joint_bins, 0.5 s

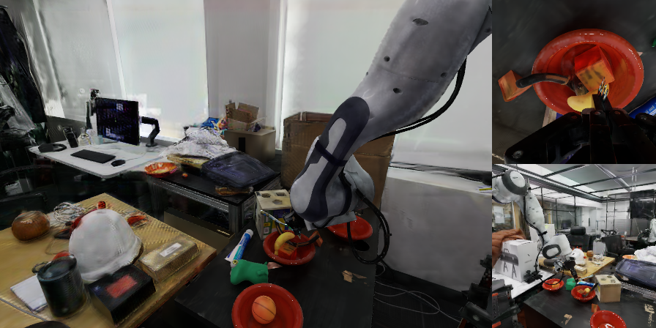R joints 32 50 -19 -117 41 180 1, 614 49 146, 28 -13 -95, 38 92 -1, 3. Camera 244 584 604, 71 -61 -35, -65 -76 1

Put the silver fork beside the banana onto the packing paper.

128 127 128 127 127 128 129 0
